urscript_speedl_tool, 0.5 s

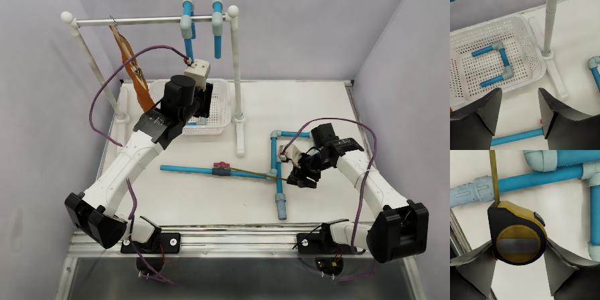R 269 853 369, -43 90 9, 22 2 97, 54. L -75 624 534, 26 40 88, 95 2 -30, 44. Camera 967, 0 87 49, 100 0 0

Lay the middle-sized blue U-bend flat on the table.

speedl(in_tool([0.000, 0.000, 0.000, 0.00, 0.00, 0.00]), a=5) # right
rq_move(167) # right
speedl(in_tool([0.176, -0.134, -0.070, -0.48, 0.36, 0.06]), a=5) # left
rq_move(99) # left
